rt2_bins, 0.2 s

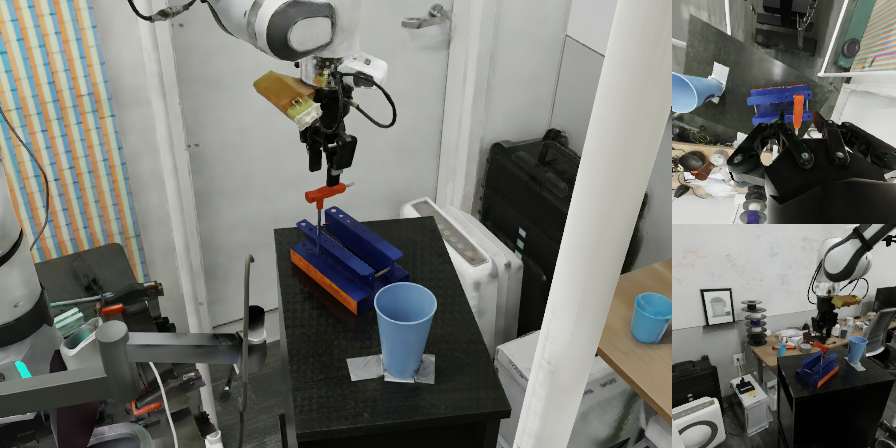R 516 110 209, -7 -2 -100, -16 99 0, 53. Camera 113 -890 884, 32 75 -59, 92 -40 -1

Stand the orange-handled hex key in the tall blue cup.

0 129 128 128 128 128 129 102
